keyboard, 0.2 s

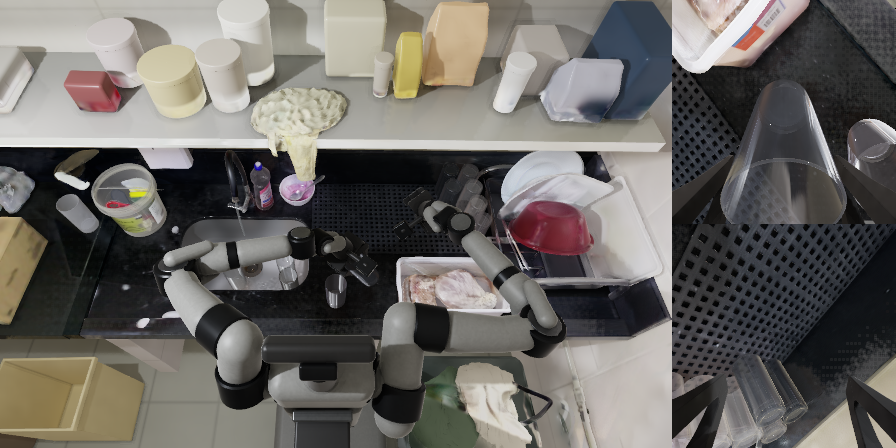R 241 1028 674, -11 83 54, -59 -49 64, 77. L 57 1061 517, 43 90 -1, -63 29 -72, 62. Camera 1235, 0 85 52, 100 0 0

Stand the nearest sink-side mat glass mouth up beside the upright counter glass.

R> d17 f7 w18 i2 e2 l11 L> d13 f9 s20 j11 x41
